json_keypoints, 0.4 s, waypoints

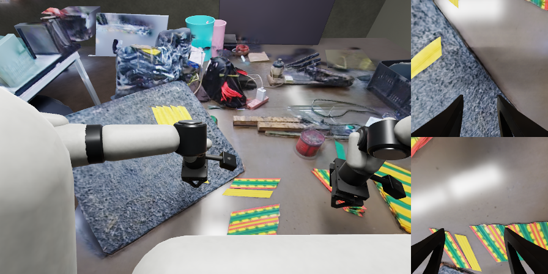R 341 -298 171, 0 -1 -100, -94 35 0, 63. L 395 87 165, -1 0 -100, -100 3 1, 35. Base. Camera 62 59 684, 70 0 -71, 0 -100 0
{"right": {"points": [340.9, -297.3, 290.8, 379.9, -312.8, 170.9, 302.1, -283.7, 170.6]}, "left": {"points": [396.2, 86.9, 284.8, 367.7, 87.8, 165.1, 422.9, 86.4, 164.6]}, "base": [0.0, 0.0, 0.000]}

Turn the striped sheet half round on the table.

{"done": true}
